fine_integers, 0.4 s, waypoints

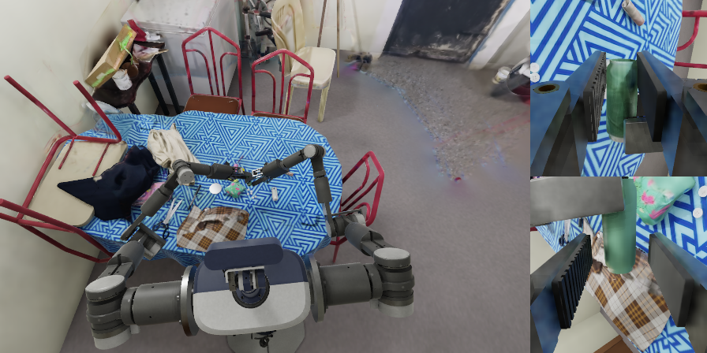R 524 -8 147, -1 76 -64, 0 -64 -76, 39. L 559 8 147, 14 -76 -63, 1 -64 77, 20. Camera -100 -40 1322, 48 -3 -88, -9 -100 -2
52413,-760,14680,-22712,-38,55,3901,55941,820,14737,22590,840,1571,2013

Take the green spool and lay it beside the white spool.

52408,-779,14658,-22690,-49,26,3134,55940,786,14811,22617,815,1561,1686
